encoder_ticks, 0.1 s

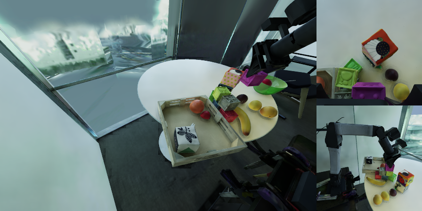R joints -17 102 100 -54 6 9, 399 -133 209, 51 -26 -82, -46 -89 0, 46. Camera 307 422 423, 58 -39 -72, -56 -83 0
1856,3203,3180,1436,2116,2145,46

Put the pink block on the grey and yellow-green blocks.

1912,3224,3227,1401,2157,2211,36
